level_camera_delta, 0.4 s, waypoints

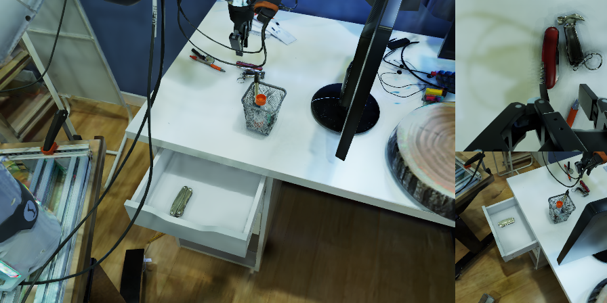R 44 665 945, 4 100 8, -37 9 -93, 39. Camera 748, 0 78 63, 100 0 0

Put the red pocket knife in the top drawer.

R500512506499497501501
